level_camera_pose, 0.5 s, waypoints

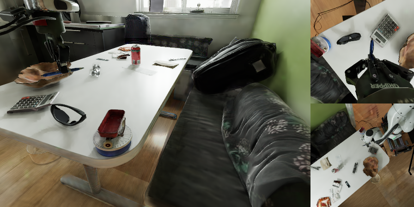R -312 176 507, 1 100 -1, -76 2 65, 10. Camera 317, 2 51 86, 100 -3 0
R422544377501600499424502565010

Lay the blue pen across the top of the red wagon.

R457543346500600500478500597000
